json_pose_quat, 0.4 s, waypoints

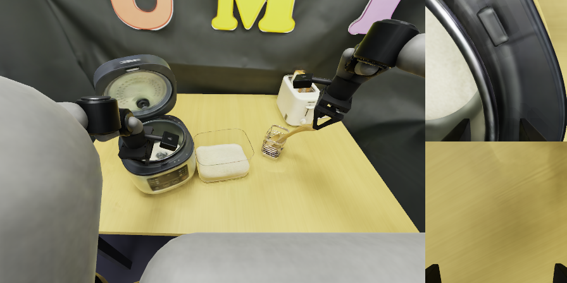R 479 -237 280, 7 10 -99, 87 -49 2, 57. L 417 260 181, 9 -1 -100, -99 4 -9, 25. Base. Camera 64 60 623, 69 0 -72, 0 -100 0
{"right": {"position": [0.479, -0.237, 0.280], "rotation": [0.024, -0.863, -0.502, -0.056], "gripper": 0.057}, "left": {"position": [0.417, 0.260, 0.181], "rotation": [0.032, -0.692, 0.720, -0.035], "gripper": 0.025}, "base": [0.000, 0.000, 0.000]}

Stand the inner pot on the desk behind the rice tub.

{"right": {"rotation": [0.023, -0.863, -0.502, -0.056], "gripper": 0.058}, "left": {"position": [0.417, 0.259, 0.171], "gripper": 0.026}}
